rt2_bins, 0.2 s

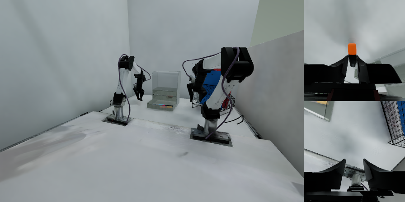R 194 -210 153, 42 19 -89, 42 -91 0, 59. L 381 329 60, 12 20 -97, 76 -64 -4, 24. Camera -700 -224 399, 89 34 -29, 36 -93 0

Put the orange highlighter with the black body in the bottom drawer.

0 128 128 128 128 128 128 86 116 122 131 132 126 101 255
